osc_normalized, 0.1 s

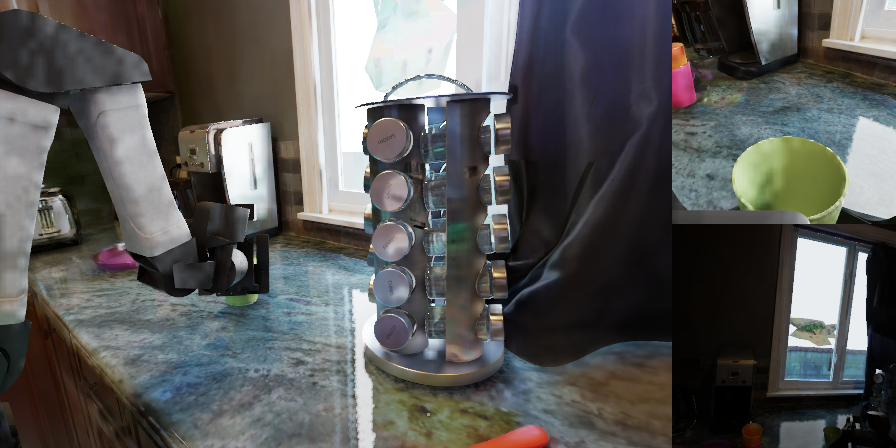R 374 147 39, 63 73 -25, 75 -66 -4, 65. Camera 37 -434 301, 70 67 -23, 68 -73 -5

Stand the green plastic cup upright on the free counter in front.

[-0.001, 0.001, -0.031, 0.008, -0.011, -0.001, -0.49]
